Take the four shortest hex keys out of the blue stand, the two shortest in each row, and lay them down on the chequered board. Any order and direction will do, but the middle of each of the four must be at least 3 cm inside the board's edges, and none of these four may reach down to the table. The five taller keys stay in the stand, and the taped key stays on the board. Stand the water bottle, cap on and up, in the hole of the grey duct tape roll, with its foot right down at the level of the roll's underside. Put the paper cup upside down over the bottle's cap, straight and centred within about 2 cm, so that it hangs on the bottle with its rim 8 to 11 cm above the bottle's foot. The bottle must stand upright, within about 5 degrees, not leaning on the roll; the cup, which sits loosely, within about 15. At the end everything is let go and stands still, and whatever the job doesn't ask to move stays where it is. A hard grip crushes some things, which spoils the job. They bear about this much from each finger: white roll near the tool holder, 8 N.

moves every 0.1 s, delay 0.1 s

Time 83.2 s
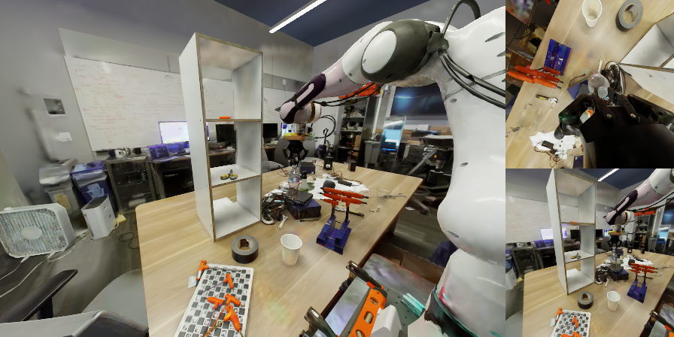C517 R556560461501600500404501527025e587467348

R442499424500478501490
R442501425500477501490
R442502427500477500490
R442505430500476500490
R442507432500475500490
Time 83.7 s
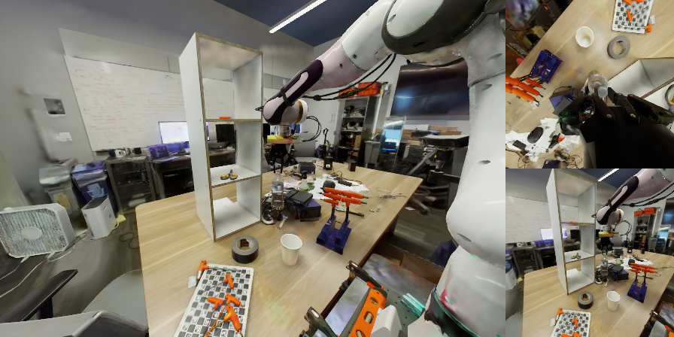C517 R529561436500600499400500503025e584460336

R442513435501475500490
R443517438501475500490
R447526443501475500490
R451533448500476501490
R461541460500479501490
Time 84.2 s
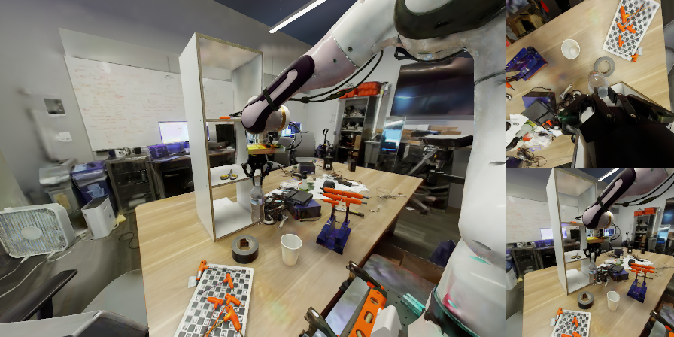C517 R506567416501600500402501478025e579459330

R468548470499482501490
R479543481499487500490
R486535488499490500490
R493520494499493500490
R497508497499495501490
